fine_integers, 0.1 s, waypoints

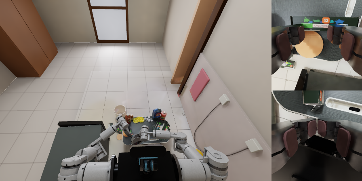R 356 33 28, -5 20 -98, 22 -95 -20, 15. L 493 98 52, 5 -21 -98, -97 -23 0, 67. Camera -86 66 1549, 65 -3 -76, -3 -100 2
35588,3260,2779,-29184,-3378,369,1492,49299,9775,5153,23538,-18619,2575,6717

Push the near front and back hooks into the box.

35454,3381,2650,-29161,-3392,383,1548,49286,9781,5156,23503,-18618,2541,6731
